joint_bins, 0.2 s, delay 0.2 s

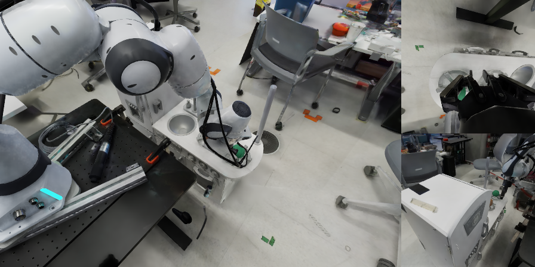R joints -24 71 2 -88 20 155 -51, 568 -202 68, 1 20 -98, -17 97 19, 35. Camera 101 -501 900, 47 41 -78, 67 -74 0

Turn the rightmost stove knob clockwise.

136 130 120 125 169 133 98 103
